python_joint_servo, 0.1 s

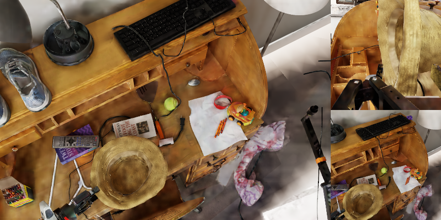R joints 15 49 11 -92 -68 82 56, 590 -9 128, -2 -98 -22, -2 22 -98, 68. Camera 255 -60 1403, 30 -27 -91, -66 -75 0
arm.servo_j([0.258, 0.859, 0.187, -1.614, -1.192, 1.424, 0.981])
arm.gripper.move(0.068)

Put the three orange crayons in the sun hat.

arm.servo_j([0.291, 0.835, 0.206, -1.529, -1.116, 1.338, 0.948])
